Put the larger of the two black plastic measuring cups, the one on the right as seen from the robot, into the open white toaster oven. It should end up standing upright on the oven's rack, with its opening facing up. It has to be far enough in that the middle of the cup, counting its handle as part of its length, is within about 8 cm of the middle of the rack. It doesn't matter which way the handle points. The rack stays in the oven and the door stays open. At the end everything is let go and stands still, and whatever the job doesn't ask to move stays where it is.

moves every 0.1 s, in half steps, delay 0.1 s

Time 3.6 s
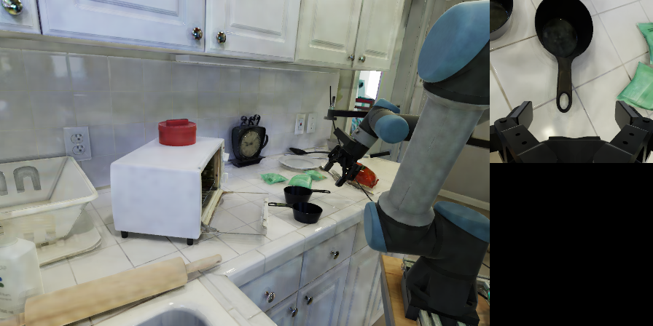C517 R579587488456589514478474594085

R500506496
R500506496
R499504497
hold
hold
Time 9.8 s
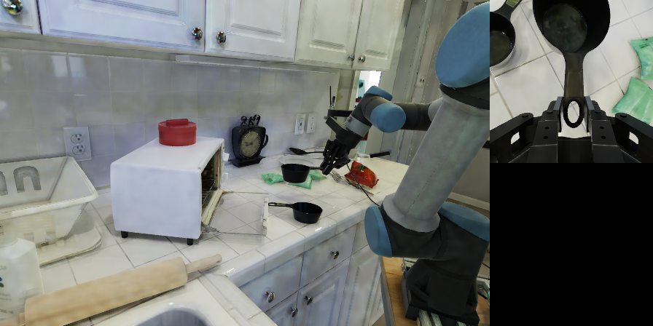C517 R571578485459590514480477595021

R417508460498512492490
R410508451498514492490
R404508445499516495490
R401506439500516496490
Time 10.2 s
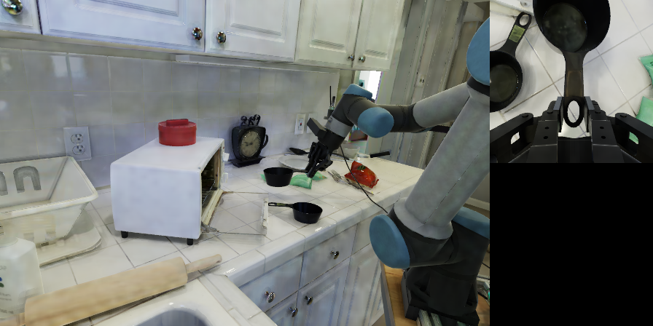C517 R555579478465593515487479597021

R401502432503516499490
R402498426504518500490
R408496422504518505490
R416496422505516507490
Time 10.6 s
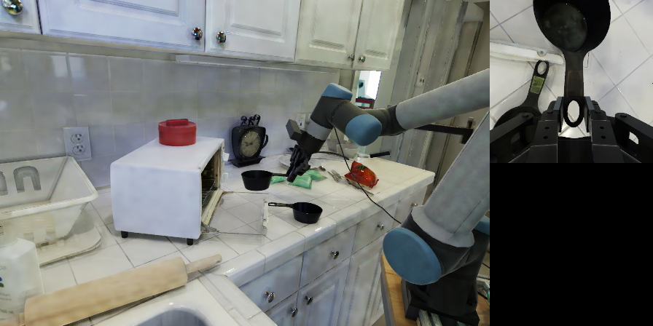C517 R538579465468592521497477597021

R425496425504514509490
R437496429502514508490
R450498439502512508490
R462496453501508505490
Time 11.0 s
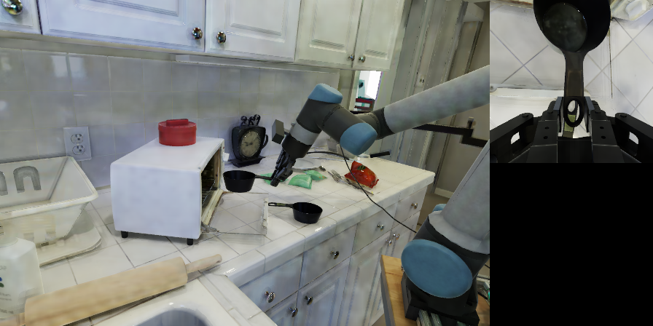C517 R525578452465590526508475596021

R476500470502504504490
R490502485
R498504496
hold
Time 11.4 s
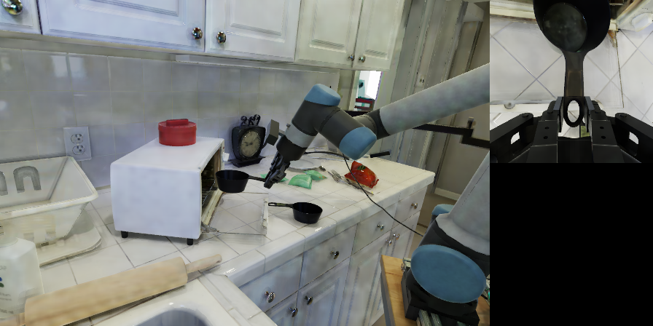C517 R520577447464589529511473596021

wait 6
R482498503
R434494515
R373496524
R331504526500498500490
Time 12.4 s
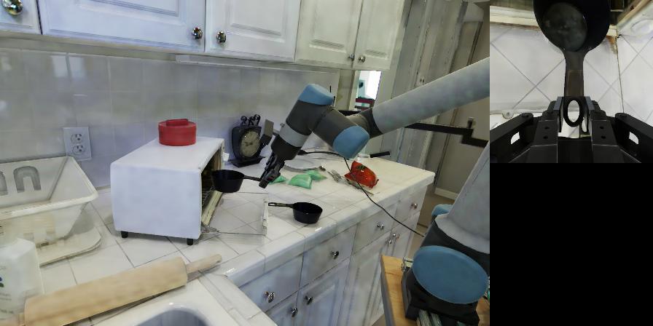C517 R514577449464589528511474596021

R332516517
R376518507
R439510502
R482500499
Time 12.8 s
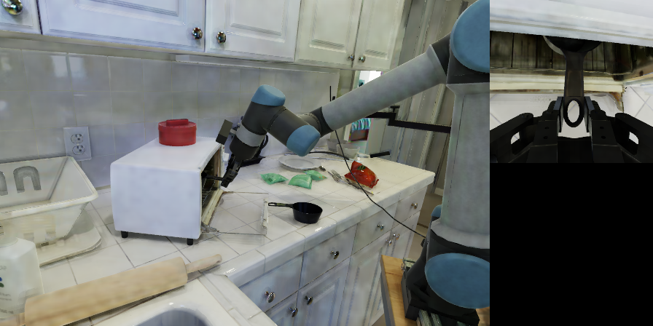C517 R488580451464589528510474596021

R497496501
R497496501
R499496502
R497496501
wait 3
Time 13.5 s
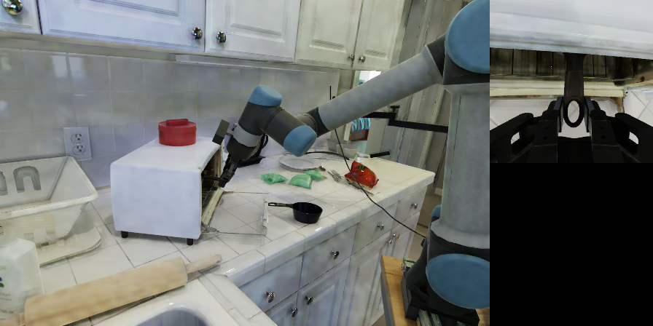C517 R486580451464589528510474596021

hold
R500502500
R500504500
R500506500
R500508500
R498510499
R498510499
